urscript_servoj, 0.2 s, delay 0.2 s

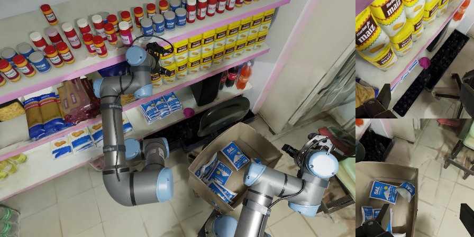R joints -73 -54 -111 -77 82 16, 373 -368 787, 50 0 -87, -2 -100 -2, 88. L joints -43 -49 -111 -80 73 26, 359 377 807, 54 14 -83, 25 -97 0, 87. Camera -184 -175 1634, 40 32 -86, 63 -78 0
servoj([-1.2818, -0.9375, -1.9355, -1.3365, 1.4361, 0.2712]) # right
rq_move(0) # right
servoj([-0.7585, -0.8488, -1.9369, -1.4005, 1.2753, 0.4611]) # left
rq_move(2) # left

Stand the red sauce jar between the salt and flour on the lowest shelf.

servoj([-1.0391, -0.7994, -1.9141, -1.0934, 1.7887, -0.1748]) # left
